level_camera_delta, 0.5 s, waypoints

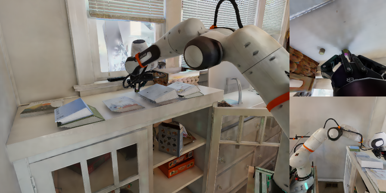R -61 260 1083, -9 89 46, -98 0 -20, 20. Camera 277, -1 27 96, 100 3 0

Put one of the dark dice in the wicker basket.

R523423492501495500480
